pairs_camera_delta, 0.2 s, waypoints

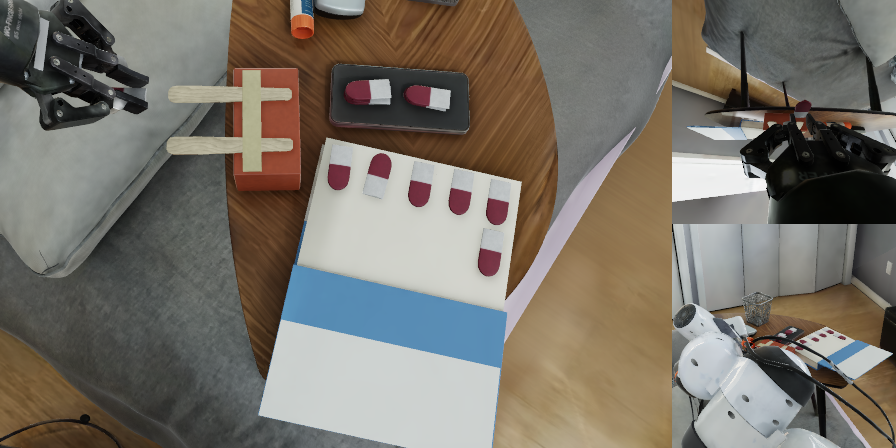R -208 -136 634, 62 20 76, -3 -96 28, 25. Camera 629, 3 -27 -96

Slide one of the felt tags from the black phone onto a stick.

position x=+3 y=-2 z=-1 rotation rx=+1.6 ry=-1.1 rz=-0.2 grip=-25
